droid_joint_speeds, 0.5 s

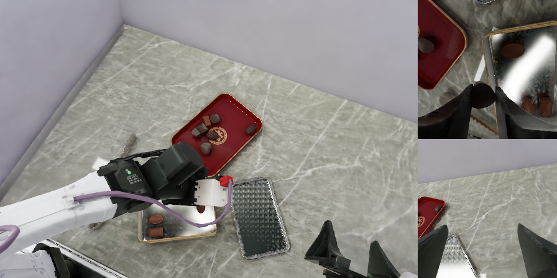R joints 25 48 21 26 23 11, 308 -219 232, 100 5 0, 5 -98 -18, 89. L joints -33 89 60 -32 7 37, 296 113 101, 33 -35 -87, -92 -34 -21, 30. Camera 167 -7 773, 36 17 -92, 41 -91 -1

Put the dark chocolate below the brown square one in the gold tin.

[0.00, 0.00, 0.00, 0.00, 0.00, 0.00, 0.01, -0.06, -0.09, -0.30, 0.05, -0.02, -0.10, 0.78]
